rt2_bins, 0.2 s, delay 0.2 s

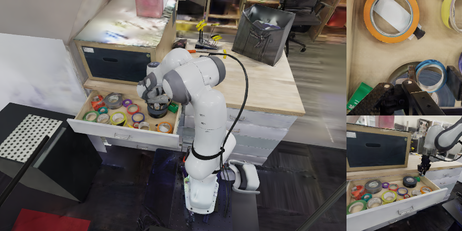R 420 324 26, 0 2 -100, -15 99 2, 36. Camera -397 102 973, 63 9 -77, 14 -99 0

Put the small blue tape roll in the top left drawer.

0 128 128 96 128 128 128 255
